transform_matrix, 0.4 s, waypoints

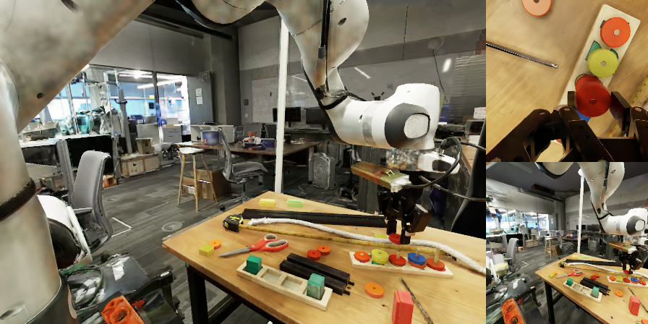R 682 -125 90, -2 1 -100, 52 85 0, 35. Camera 65 -299 395, 62 76 -21, 77 -64 -3
matrix: -0.851 0.524 -0.020 0.682 0.524 0.852 0.012 -0.125 0.024 0.000 -1.000 0.090; gripper: 0.035

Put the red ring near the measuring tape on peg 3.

matrix: -0.843 0.537 -0.003 0.694 0.537 0.843 0.004 -0.128 0.005 0.001 -1.000 0.082; gripper: 0.000
